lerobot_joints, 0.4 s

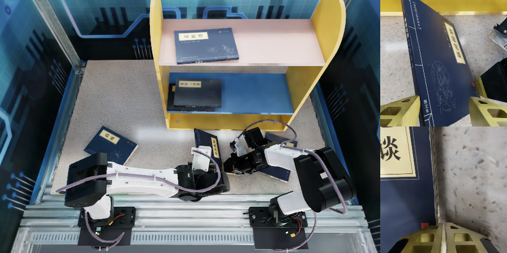R joints 19 83 26 -19 -40 22, 173 -129 11, -4 67 -74, 4 -74 -67, 0. L joints -83 96 62 -32 -41 -67, 156 -44 109, 69 -21 -69, -17 -98 13, 44. Camera -167 -3 945, 50 1 -86, 0 -100 -1
{"right_j1.pos": 19.4, "right_j2.pos": 82.9, "right_j3.pos": 26.3, "right_j4.pos": -18.8, "right_j5.pos": -39.8, "right_j6.pos": 21.7, "right_grip.pos": 0, "left_j1.pos": -82.5, "left_j2.pos": 96.4, "left_j3.pos": 62.4, "left_j4.pos": -32.3, "left_j5.pos": -41.1, "left_j6.pos": -67.3, "left_grip.pos": 47}

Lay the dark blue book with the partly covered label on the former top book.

{"right_j1.pos": 19.3, "right_j2.pos": 83.6, "right_j3.pos": 25.0, "right_j4.pos": -17.7, "right_j5.pos": -39.6, "right_j6.pos": 21.9, "right_grip.pos": 1, "left_j1.pos": -84.1, "left_j2.pos": 110.1, "left_j3.pos": 83.0, "left_j4.pos": -50.3, "left_j5.pos": -40.9, "left_j6.pos": -68.1, "left_grip.pos": 47}
